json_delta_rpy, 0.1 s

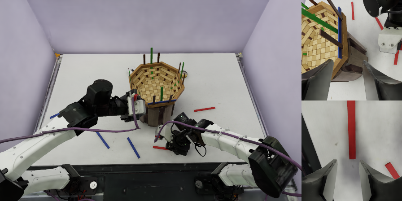R 151 -137 36, 6 43 -90, 98 -19 -3, 32. L 222 8 282, 26 -90 -36, -90 -9 -42, 44. Camera -169 -10 927, 55 -1 -84, -1 -100 1

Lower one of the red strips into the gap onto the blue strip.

{"left": {"position": {"x": -0.6, "y": 0.2, "z": 0.3}, "grip": 0.52}}
